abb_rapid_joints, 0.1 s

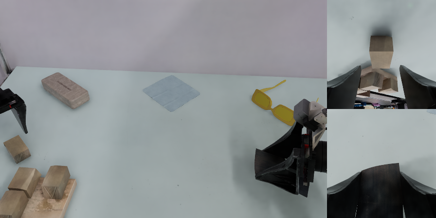R joints -6 95 42 4 -69 -46, 337 -189 96, 32 91 -27, 94 -34 -1, 61. L joints 15 142 130 -84 2 -32, 412 395 64, -9 -8 -99, 74 -68 -1, 65. Camera -34 7 565, 75 3 -67, 5 -100 1
T_ROB_R: MoveAbsJ [-6.2,95.3,42.2,3.7,-69.3,-46.3], vmax, fine, tool0;
T_ROB_R: g_MoveTo 60.7;
T_ROB_L: MoveAbsJ [15.3,141.6,129.6,-84.5,2.4,-31.5], vmax, fine, tool0;
T_ROB_L: g_MoveTo 65.2;

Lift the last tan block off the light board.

T_ROB_R: g_MoveTo 42.9;
T_ROB_L: MoveAbsJ [15.3,141.6,125.2,-80.2,2.3,-31.0], vmax, fine, tool0;
T_ROB_L: g_MoveTo 65.9;
